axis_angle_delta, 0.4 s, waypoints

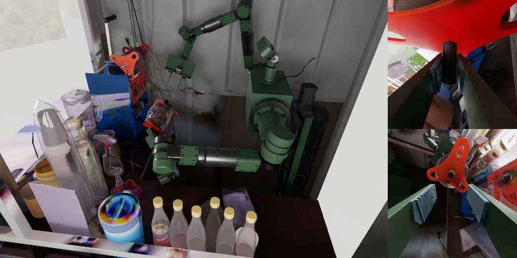R 480 -152 300, 28 64 -72, 93 1 37, 49. L 564 54 129, 62 -76 20, -36 -50 -79, 17. Camera 185 1125 905, 11 -82 -56, -99 -14 0

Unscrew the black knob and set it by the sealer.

right position: 1.7 5.0 -3.2; rotation: 0.95 0.04 -0.30 9.4; gripper: 4.8
left position: 0.0 0.0 0.0; rotation: 0.91 -0.01 -0.42 0.1; gripper: 0.0
